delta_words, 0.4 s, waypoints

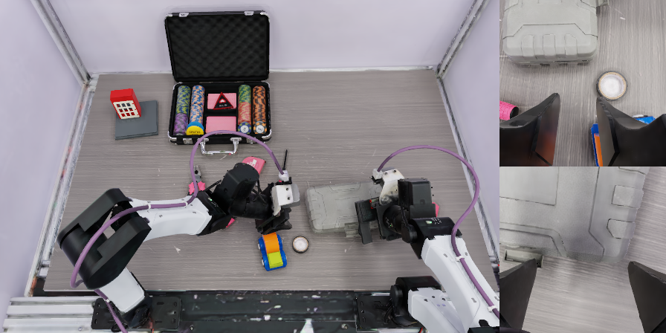R 296 924 355, -16 83 53, 97 1 26, 91. L 71 890 364, 88 47 8, 9 0 -100, 38. Camera 971, -2 87 49, 100 2 0

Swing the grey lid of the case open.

R left 2 up 2 away 13 tipaway 3 ccw 1 open 1 L right 27 down 8 near 18 tipaway 1 ccw 1 tipright 6 close 1
